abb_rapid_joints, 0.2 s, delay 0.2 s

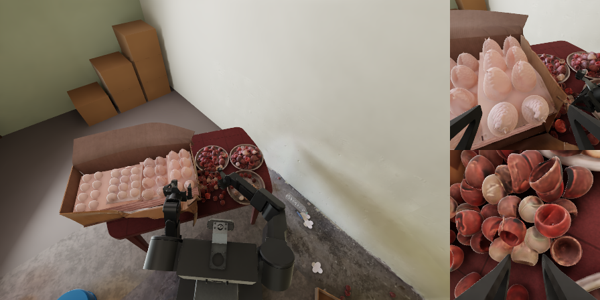R joints -52 11 68 -64 -64 -1 58, 520 39 28, 16 45 -88, 69 -69 -22, 36. L joints 7 -8 7 142 9 3 -80, 364 247 284, 93 2 -36, 3 -100 1, 99. Camera -110 -20 1204, 63 4 -78, 7 -100 1
T_ROB_R: MoveAbsJ [-51.8,10.9,68.0,-63.6,-64.0,-1.0,58.3], vmax, fine, tool0;
T_ROB_R: g_MoveTo 36.2;
T_ROB_L: MoveAbsJ [6.6,-8.3,6.9,141.8,9.4,3.3,-79.8], vmax, fine, tool0;
T_ROB_L: g_MoveTo 99.1;

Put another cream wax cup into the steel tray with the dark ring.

T_ROB_R: MoveAbsJ [-51.7,10.5,68.2,-63.0,-63.8,-0.6,58.1], vmax, fine, tool0;
T_ROB_R: g_MoveTo 36.0;
